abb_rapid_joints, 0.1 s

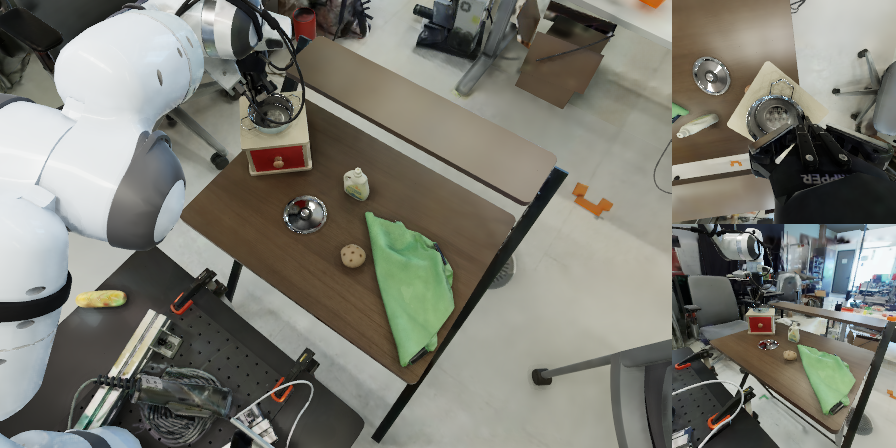R joints 14 52 17 -70 -15 121 37, 688 323 139, 0 3 -100, 8 100 3, 8. Camera 265 -275 915, 35 30 -89, 65 -76 0
MoveAbsJ [13.5,52.3,16.6,-70.1,-15.1,121.3,36.6], vmax, fine, tool0;
g_MoveTo 8.3;

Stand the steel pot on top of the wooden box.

MoveAbsJ [14.5,53.0,16.1,-68.8,-16.2,120.4,37.1], vmax, fine, tool0;
g_MoveTo 0.0;
